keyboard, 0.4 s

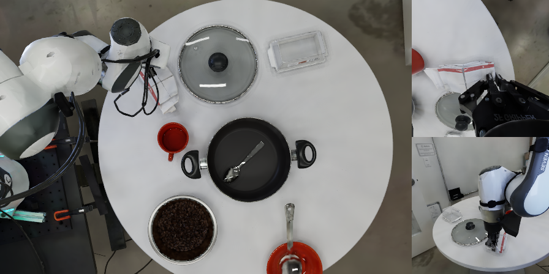R -171 1351 320, 1 100 1, -49 0 87, 10. Camera 1386, 1 100 7, 100 -1 0

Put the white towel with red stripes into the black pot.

> d10 r66 s13 x10
